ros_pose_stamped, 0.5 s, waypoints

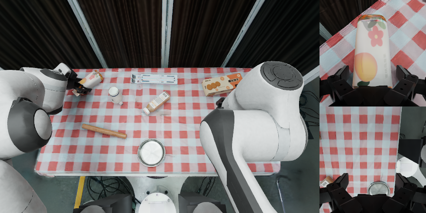R 332 -252 315, 1 1 -100, -100 1 -1, 85. L 671 365 36, 37 -38 -85, -71 -70 1, 85. Camera 167 -45 893, 39 -1 -92, -2 -100 0
right_pose: {position: {x: 0.3317, y: -0.2519, z: 0.3150}, orientation: {x: -0.704, y: 0.710, z: 0.001, w: 0.007}}
right_gripper: {position: 0.0849}
left_pose: {position: {x: 0.6712, y: 0.3654, z: 0.0359}, orientation: {x: 0.888, y: -0.368, z: 0.252, w: 0.109}}
left_gripper: {position: 0.0849}

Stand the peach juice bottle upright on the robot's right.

left_pose: {position: {x: 0.6732, y: 0.3643, z: 0.0312}, orientation: {x: 0.888, y: -0.368, z: 0.253, w: 0.109}}
left_gripper: {position: 0.0403}
